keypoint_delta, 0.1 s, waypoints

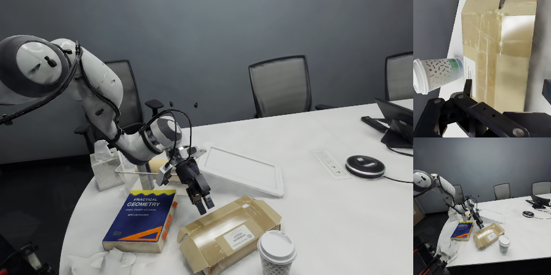R -53 558 591, 39 64 -66, -34 77 55, 87. Camera 637, -5 45 89, 99 10 0

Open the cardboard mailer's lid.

R508521492502503502501501504
